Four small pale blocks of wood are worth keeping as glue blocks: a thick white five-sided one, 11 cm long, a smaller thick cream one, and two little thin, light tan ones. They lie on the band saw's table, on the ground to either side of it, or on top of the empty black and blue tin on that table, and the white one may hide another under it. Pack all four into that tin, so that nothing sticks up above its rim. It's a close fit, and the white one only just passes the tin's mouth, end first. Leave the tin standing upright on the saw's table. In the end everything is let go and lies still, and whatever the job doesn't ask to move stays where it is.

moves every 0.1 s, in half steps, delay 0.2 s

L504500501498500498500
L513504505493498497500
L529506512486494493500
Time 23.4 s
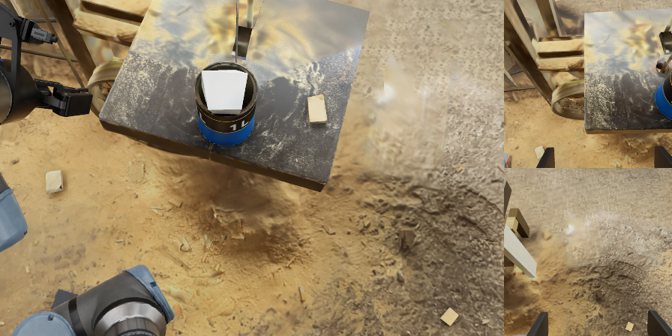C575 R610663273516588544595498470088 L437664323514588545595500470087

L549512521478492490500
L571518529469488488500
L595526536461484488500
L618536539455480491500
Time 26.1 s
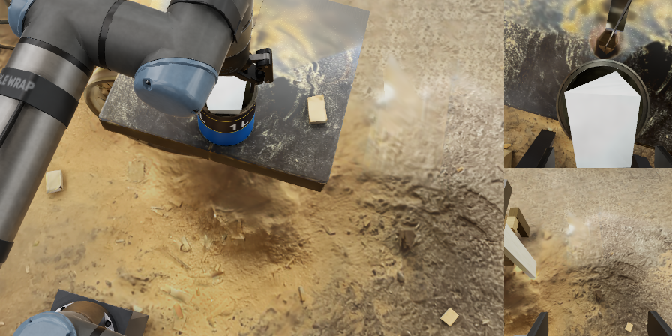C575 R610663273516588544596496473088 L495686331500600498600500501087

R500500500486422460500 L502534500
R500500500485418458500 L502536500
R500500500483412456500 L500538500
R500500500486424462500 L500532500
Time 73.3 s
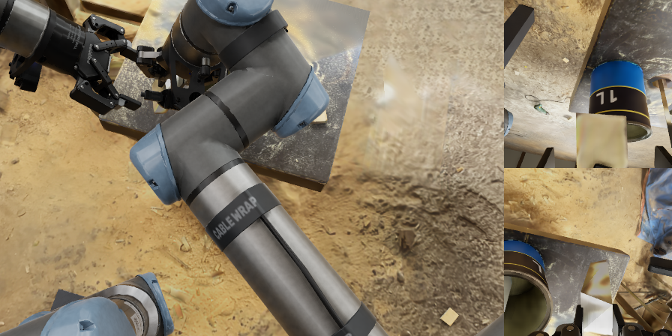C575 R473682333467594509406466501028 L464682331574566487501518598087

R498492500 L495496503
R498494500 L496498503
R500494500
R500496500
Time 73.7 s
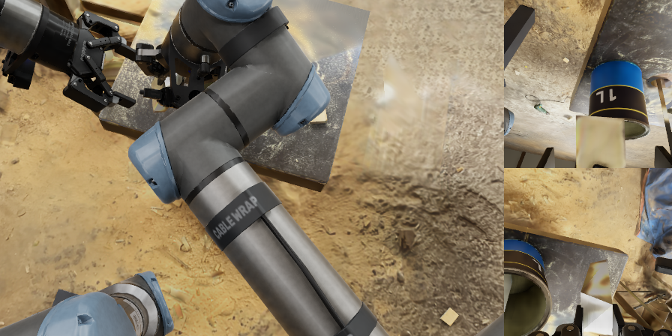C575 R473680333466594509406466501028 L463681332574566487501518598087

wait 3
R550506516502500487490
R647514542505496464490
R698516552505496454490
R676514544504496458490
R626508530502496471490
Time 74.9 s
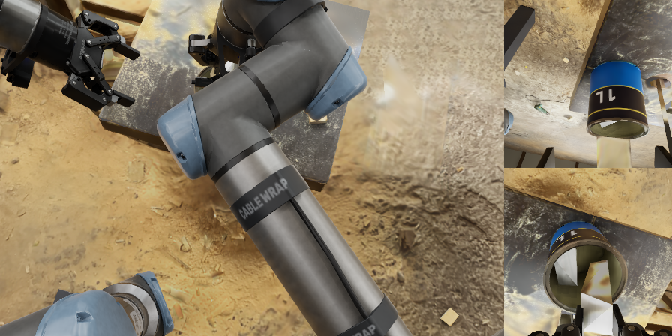C575 R496682339484598511401485498028 L462681332574566487501518598087

R504502501
hold
hold
hold
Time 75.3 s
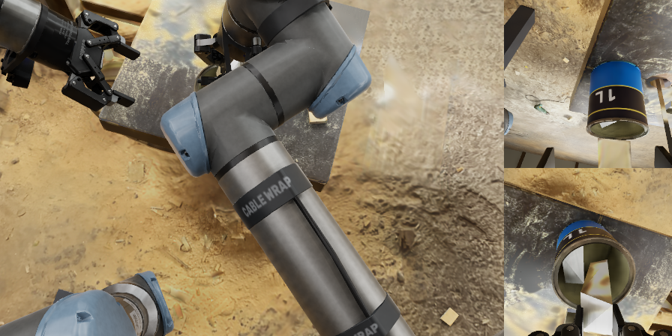C575 R498682339486598511401486498028 L462681332574566487501518598087

hold
R505498503500504498490
R514498507497506496490
R511508504497506495490
R505522503497504496490
R498534498
R493542495
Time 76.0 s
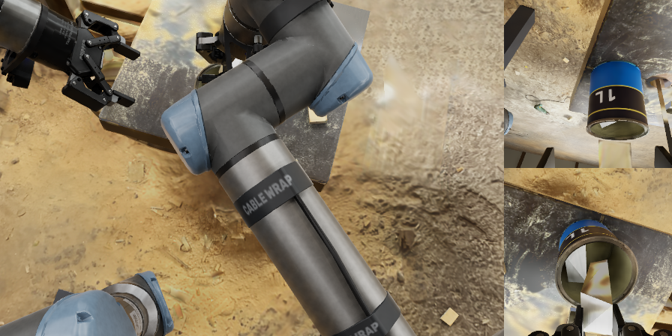C575 R499682340487599511401487499028 L462681332574566487501518598087

R489550494
R488550492
R486550493
R486548491
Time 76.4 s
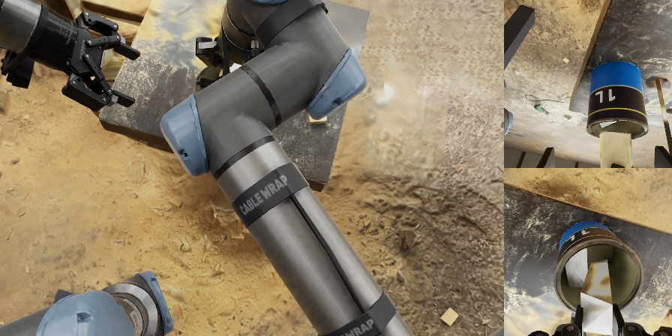C575 R498686340488599510401487500028 L462681332574566487501518598087

R486548491
R486548491
R488548490
R488546490
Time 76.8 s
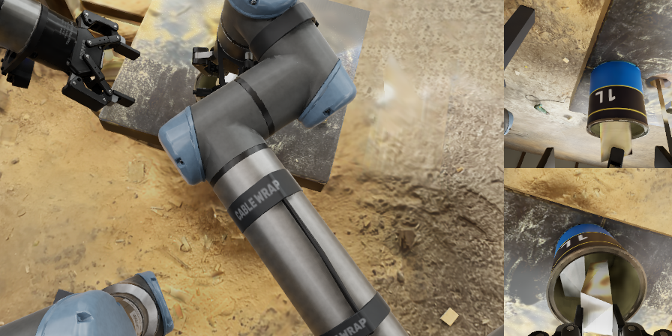C575 R497692339488599510401488500028 L462681332574566487501518598087

R489546494
R487546496
R485548499
R486550501
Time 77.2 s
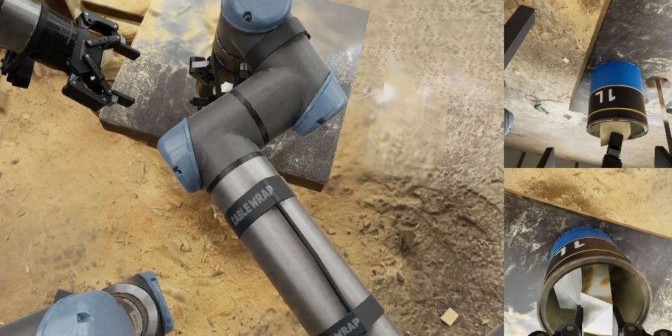C575 R495697338488599510401488500028 L462681332574566487501518598087

R486548501
R490542502
R492536502
R494526501
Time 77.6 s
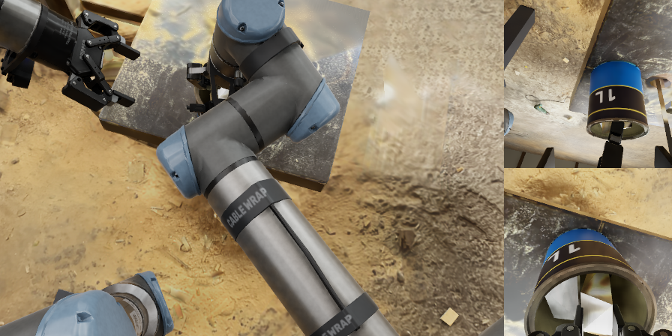C575 R493702338487599511401487500028 L462681332574566487501518598087

R496518501
R498512498500500498514
R498508498500500498505
R500506498500500498505
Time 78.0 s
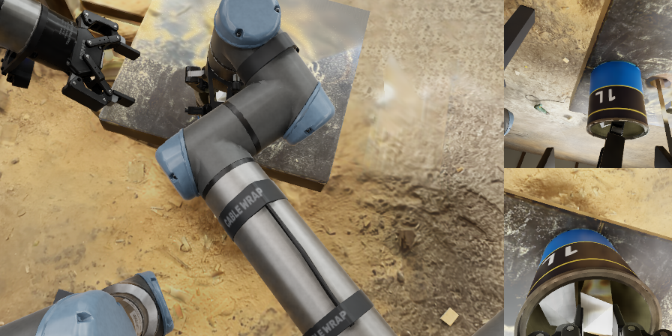C575 R493705338488599511401487500028 L462681332574566487501518598087

R500504500500500500505
hold
hold
hold
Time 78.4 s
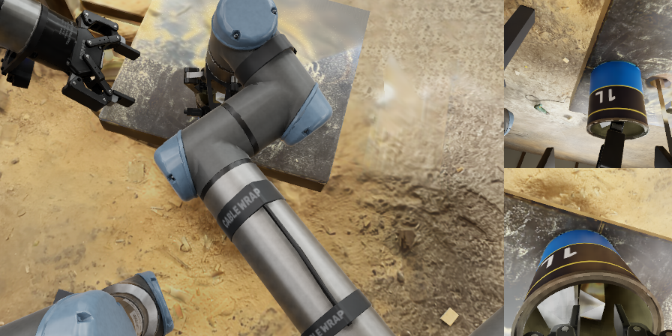C575 R493706338488599510401488500033 L462681332574566487501518598087

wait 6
R500486498
R502474498
R503464495
R503452495
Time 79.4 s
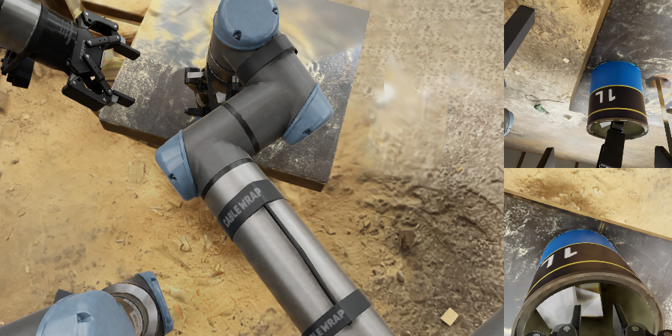C575 R493706338488599510401488500032 L462681332574566487501518598087

R505448495
R505448495
R505446495500500500530
R507446494500500500530
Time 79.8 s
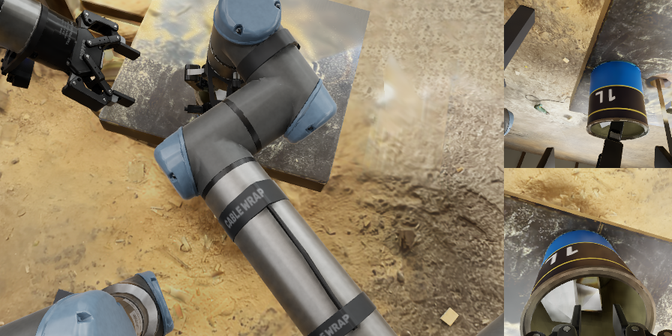C575 R493702337488599510401488500032 L462681332574566487501518598087

R505458495500500500530
R504470497502500500530
R502480498502500500518
R500488500
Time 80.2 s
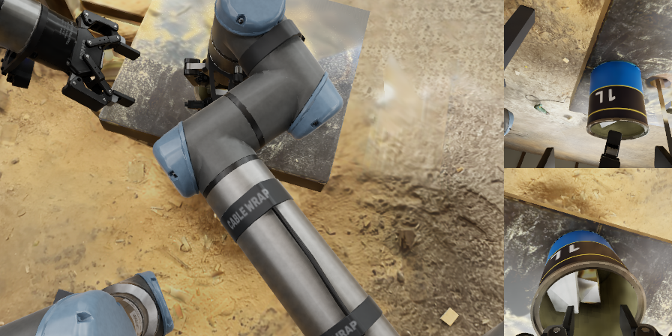C575 R494696337488599510401488500052 L462681332574566487501518598087

R500492500
R500494500
R500496500
hold
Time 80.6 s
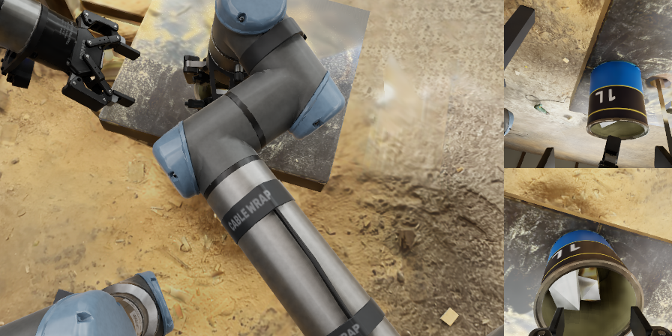C575 R494695336488599511401488500063 L462681332574566487501518598087

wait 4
R515502503
R555506511500492500500
R606510521500482498500
R650516525502474498500
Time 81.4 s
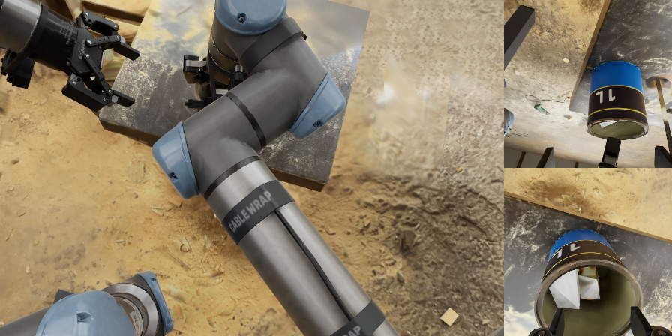C575 R494694337488599511401488500063 L462681332574566487501518598087

R668520525502472498500
R651518519502474498500
R608514511502482498500
R566510505500488498500
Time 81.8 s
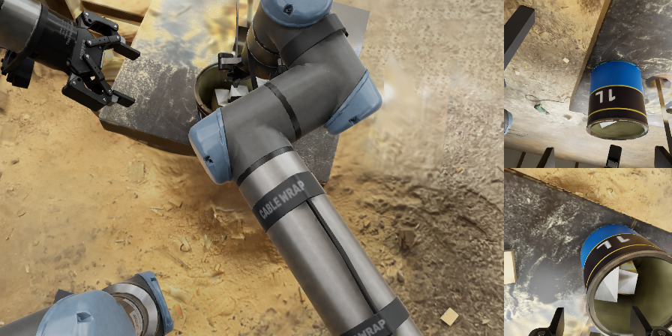C575 R509695340488599511401489491063 L462681332574566487501518598087

R535506501
R516504501
R508504498
R506504499
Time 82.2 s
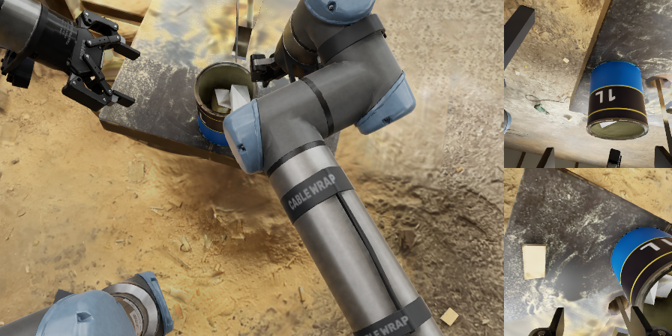C575 R520697341488599510402490485063 L462681332574566487501518598087

R502502500
R502502500
hold
hold
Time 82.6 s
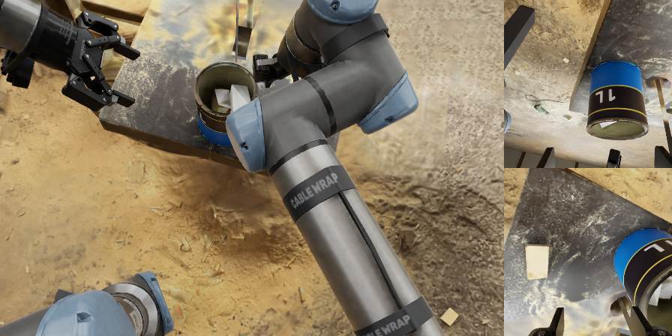C575 R520697341488599510402490485063 L462681332574566487501518598087

R523534502502504498500
R578602501502510491500
R631664494505518483500
R648678486504518481500
R622640486505516485500
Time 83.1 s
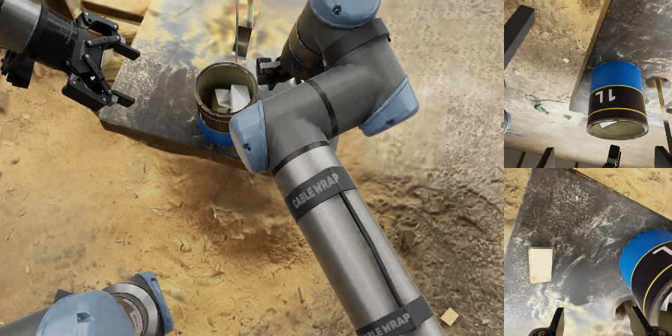C575 R524702341490599510401491486063 L462681332574566487501518598087

R581592488502510489500
R545548491503506495500
R522522496
R510508498
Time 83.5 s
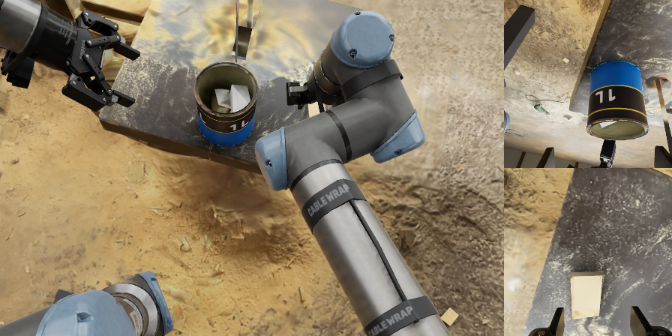C575 R538720339497599512400498492063 L462681332574566487501518598087

R506502501
R502498502
hold
hold
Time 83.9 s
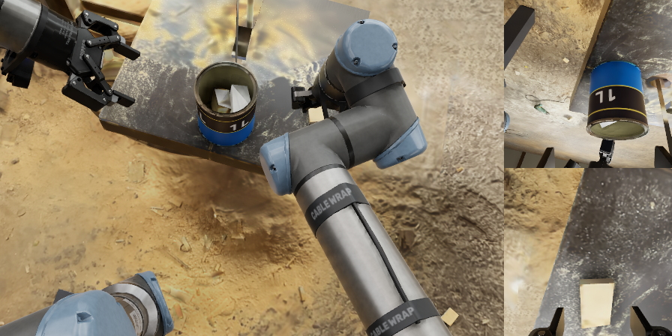C575 R541722339498599512400498493063 L462681332574566487501518598087

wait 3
R498510502
R497520505498498500500
R497528507
R498536509
R498538509
R499538506498498498500
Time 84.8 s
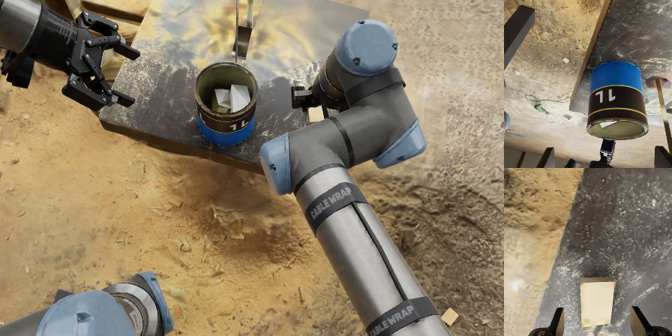C575 R540722339497599513400498493063 L462681332574566487501518598087

R499536506
R501532504
R501528504498498500484
R500526502498498500484
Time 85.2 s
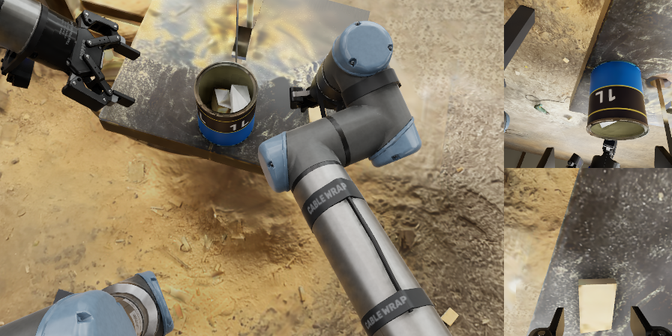C575 R540726340498599512400498492063 L462681332574566487501518598087

R500522500498498500484
R500520500
R500514498498500500460
R502510498498500500460
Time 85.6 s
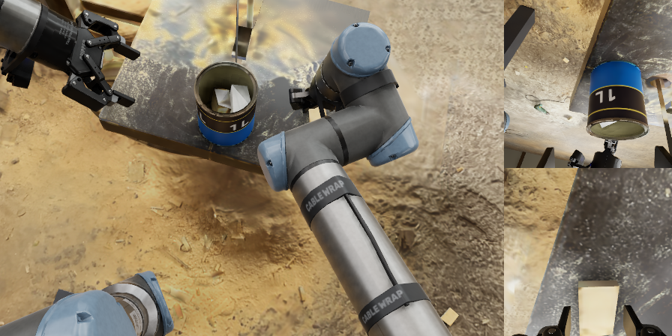C575 R540728341497599512400498492049 L462681332574566487501518598087

R502508498498500500460
R502506498498500500460
R502506498498500498466
R502506498498500498467
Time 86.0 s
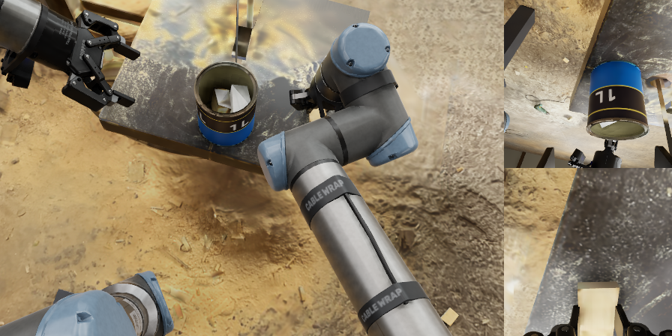C575 R540729341497599512400498492034 L462681332574566487501518598087

R502492498498500498467
R502480498
R502470498
R500470500
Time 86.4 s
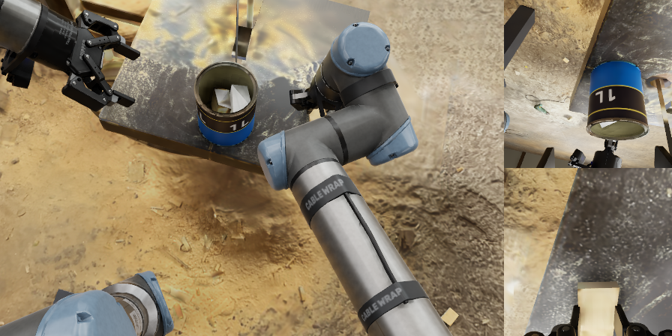C575 R540729341497599511400498492034 L462681332574566487501518598087

R500474502
R500482502
R500488502
R498492502
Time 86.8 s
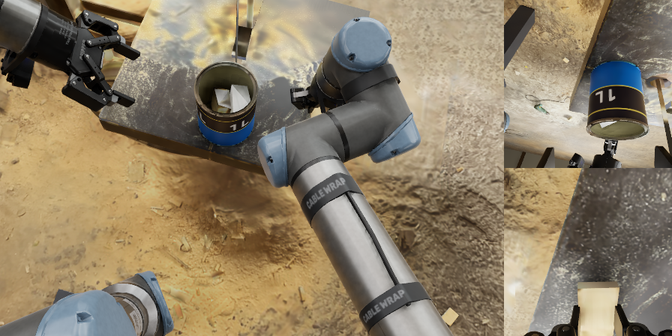C575 R540726340498599510400499492034 L462681332574566487501518598087

R498494502
R500494500
R500496500
hold
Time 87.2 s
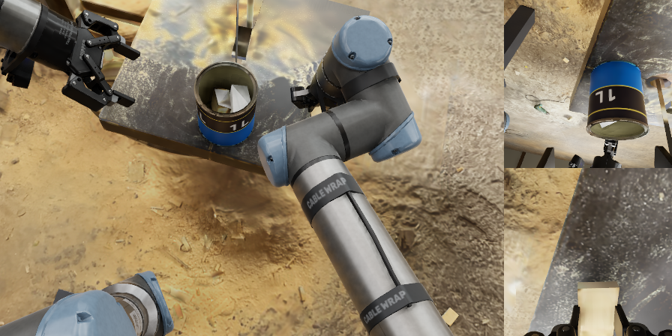C575 R540725341498599510400499492034 L462681332574566487501518598087

hold
hold
hold
hold
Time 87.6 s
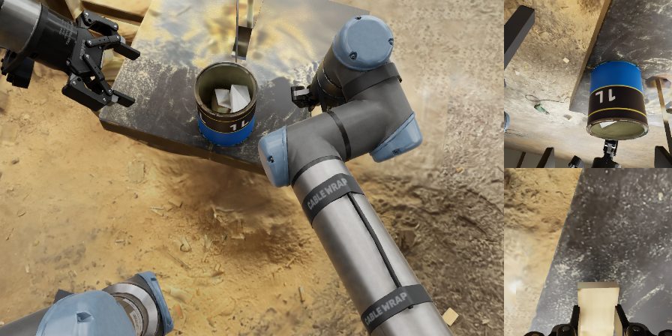C575 R540725341498599511400499492034 L462681332574566487501518598087

R488490502
R461456510500504498490
R424408515499510494490
R389358518498514492490
R367326510498518488490
R369322500496518489490
R393350493498516490490
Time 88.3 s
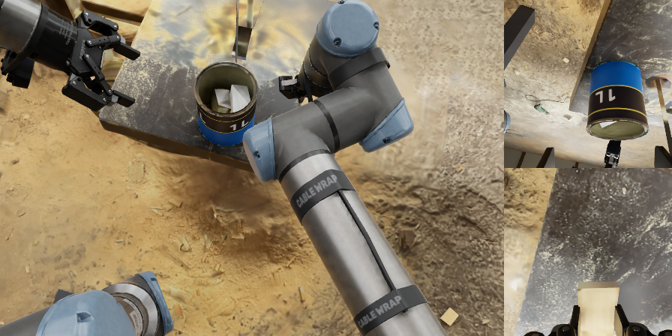C575 R533715342500599511400500495034 L462681332574566487501518598087

R425396491498510492490
R456438493499506496490
R477468497
R489486498
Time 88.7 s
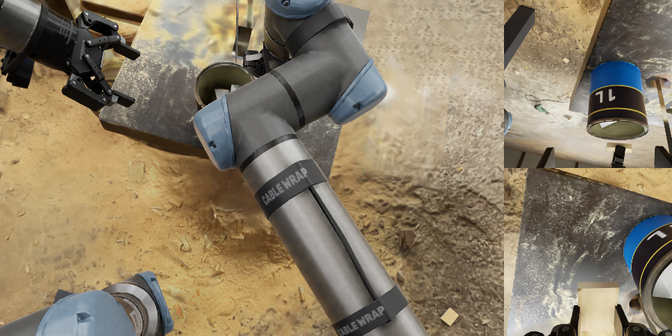C575 R519697342504599510400504501034 L462681332574566487501518598087

R496496501
R498500500
hold
hold
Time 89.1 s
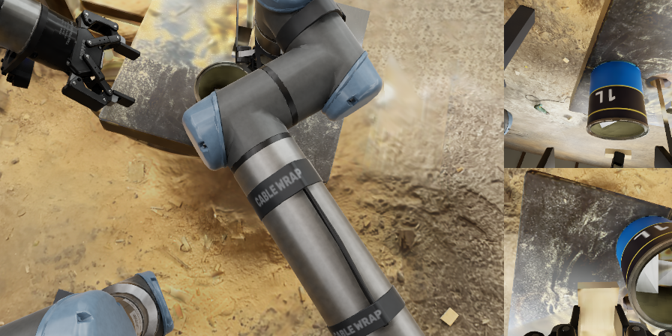C575 R517694342505599510400505502034 L462681332574566487501518598087

R454500495502502500490
R371496479507502503490
R330494467509502504490
R349494469509502504490
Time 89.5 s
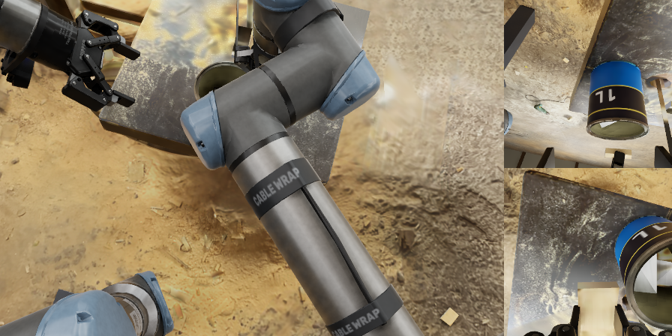C575 R514694341505599510400505503034 L462681332574566487501518598087

R391496477507502503490
R438498486
R470498494
R485498497
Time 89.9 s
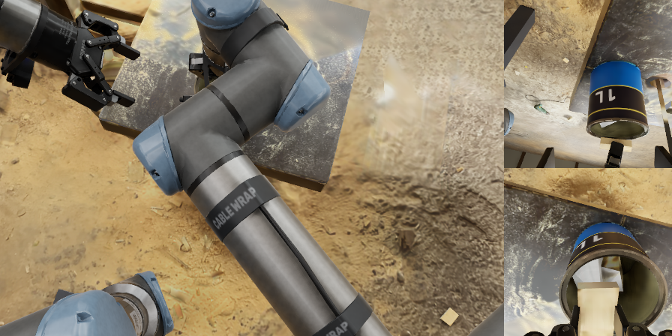C575 R498693338504599513400504503034 L462681332574566487501518598087

R494500499
hold
hold
hold
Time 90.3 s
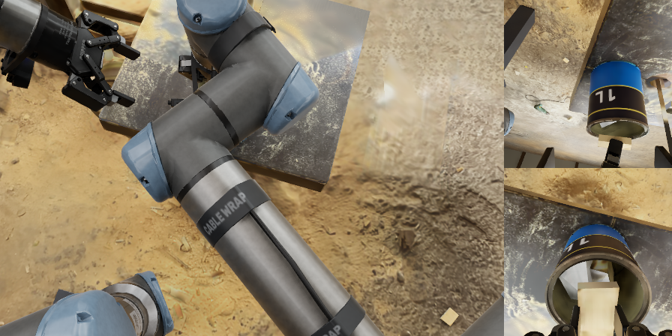C575 R495693338504599513400503504034 L462681332574566487501518598087

hold
hold
hold
hold
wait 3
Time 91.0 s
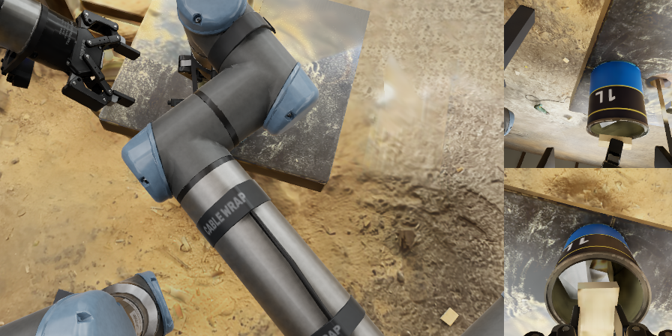C575 R495693338504599514400503504034 L462681332574566487501518598087

hold
R500510498
R498522498500498502490
R497534496503498504490
R497540496
R497542496505498503490
R497542496
R497538496505498503490
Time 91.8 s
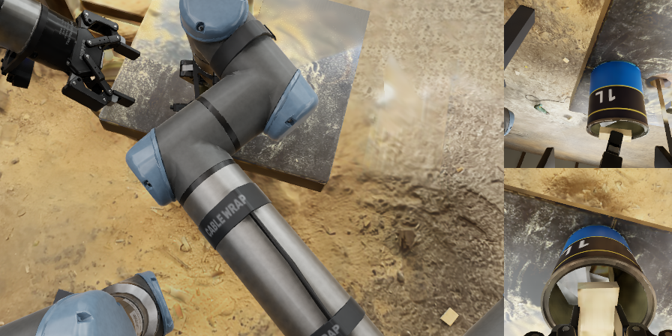C575 R495697337503599514400503503034 L462681332574566487501518598087

R497532496
R498526498
R498516498
R498510498
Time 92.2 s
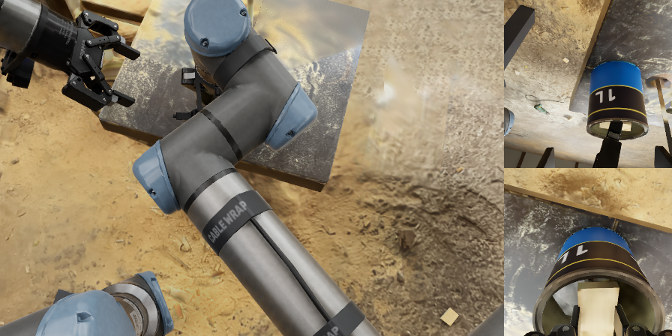C575 R495702337502599515400502503034 L462681332574566487501518598087

R498504500500500500514
R498500500500500500506
R498498500500500500506
R500498500500500500506
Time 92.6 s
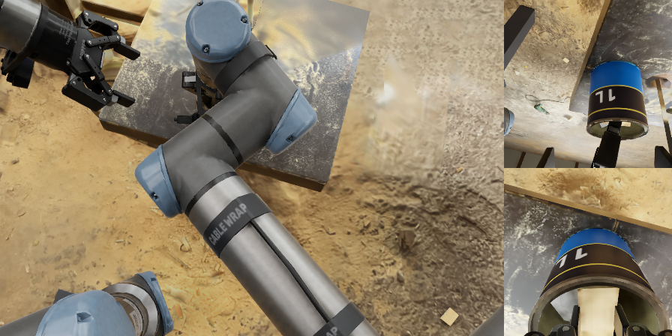C575 R495704337502599516400501503034 L462681332574566487501518598087

hold
hold
hold
hold
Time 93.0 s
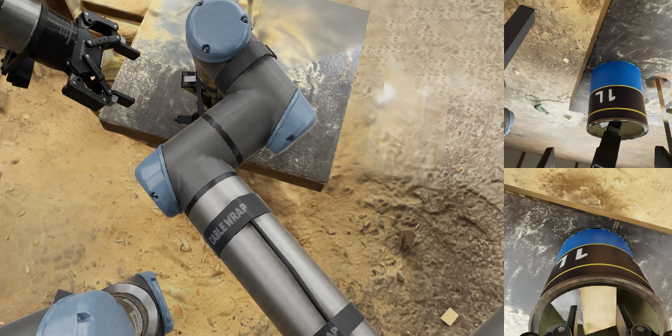C575 R495704337502599516400501503039 L462681332574566487501518598087

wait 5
R500488498
R499476496
R499464494
R498456492
R498456492
R500454492500500502523
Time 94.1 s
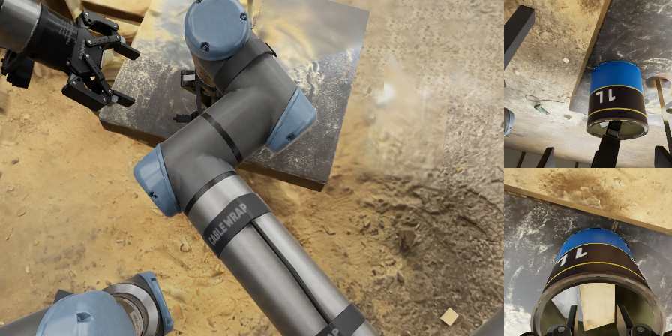C575 R495702336502599516400501502039 L462681332574566487501518598087

R501452494500500500523
R501462494500500500523
R499472496500500500523
R500484498500500500511
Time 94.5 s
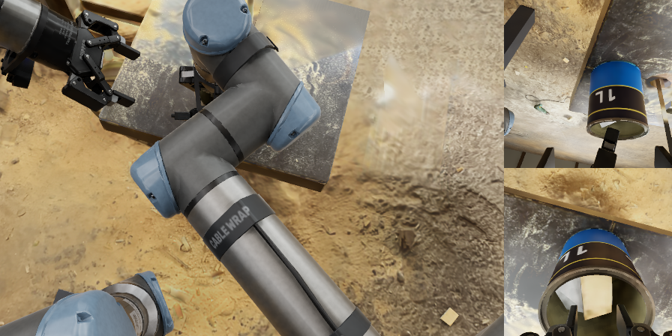C575 R495697336502599516400501502045 L462681332574566487501518598087

R500490498
R500494500
R500496500
hold
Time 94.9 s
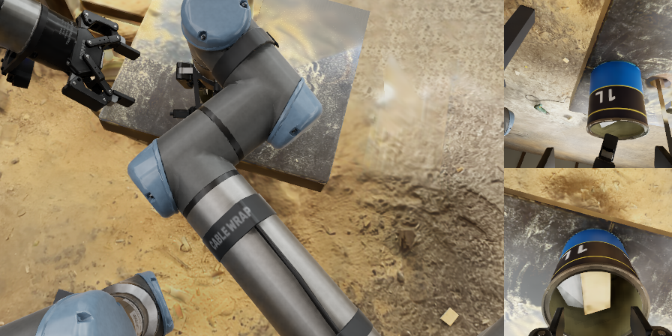C575 R495694335502599515400501502063 L462681332574566487501518598087

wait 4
R509500496500504502500
R534500485503514504500
R571502467506530507500
R614506446507546513500
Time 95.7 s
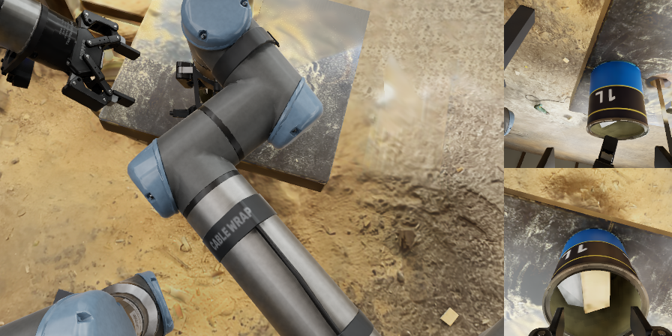C575 R495694335501599516400501503063 L462681332574566487501518598087

R654512422509562516500
R684524400510576520500
R702536380513584524500
R708552366513588526500
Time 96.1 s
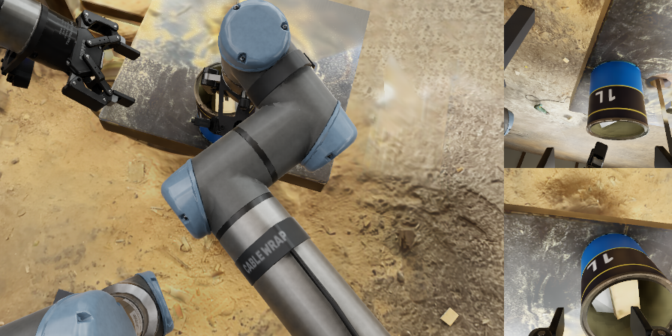C575 R507694330500598518402496520063 L462681332574566487501518598087

R700564360511586526500
R681570364511580524500
R651568380509568523500
R612558406507552517500
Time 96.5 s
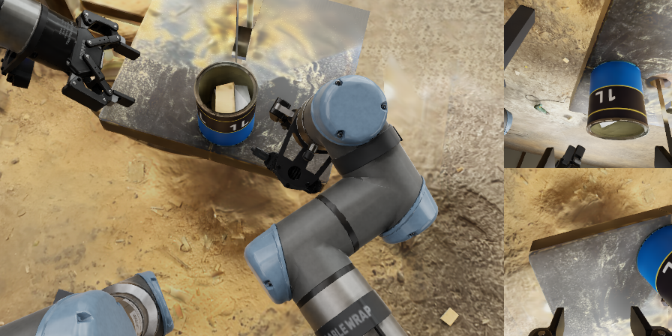C575 R531698315497597524416485552063 L462681332574566487501518598087

R573542438504534511500
R542526463501520506500
R523516481500510502500
R510510490
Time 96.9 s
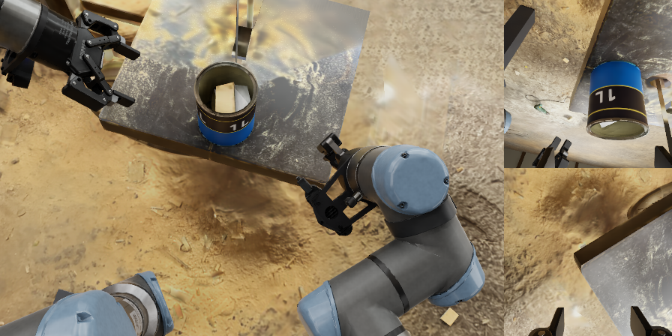C575 R546705303496596528432477569063 L462681332574566487501518598087

R505506495
R504504497
R502504500
hold
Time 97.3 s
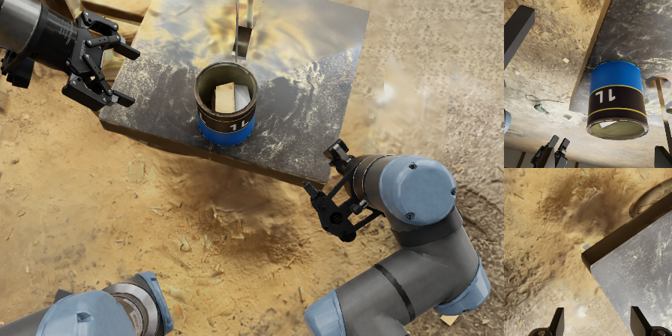C575 R548706301496596529434476571063 L462681332574566487501518598087

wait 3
R503504504500502500500
R509514514498510502500
R522528530496522503500
R540548549495538505500
R561570569491554506500
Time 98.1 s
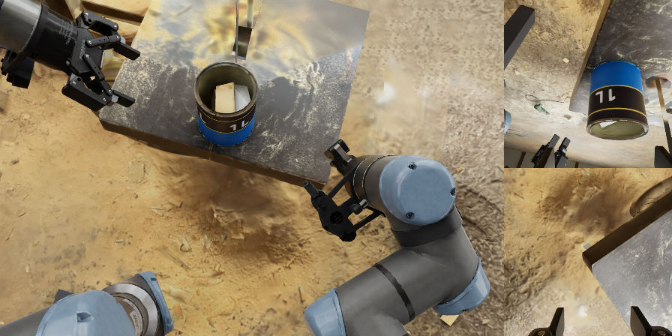C575 R548707301497596529435476572063 L462681332574566487501518598087

R585594587489570508500
R612622600487586509500
R642650606488600511500
R672680606488612511500
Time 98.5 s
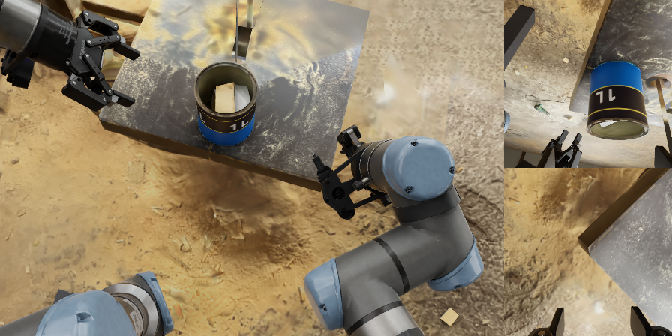C575 R555715309500597526452478585063 L462681332574566487501518598087

R643646579489590508500
R665668569489598508500
R691694555489606508500
R657658540491586506500
